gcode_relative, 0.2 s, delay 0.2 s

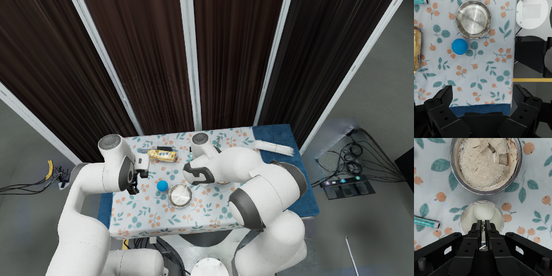R 435 -37 116, -2 -1 -100, -96 -27 2, 5. L 328 247 311, 1 0 -100, -100 1 -1, 85. Camera -91 -40 1254, 55 -2 -84, -8 -100 -2

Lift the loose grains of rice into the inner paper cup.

T1 G91 G1 X0.1 Y0.3 Z-5.9 A0.0 B0.0 C0.0 S0.5
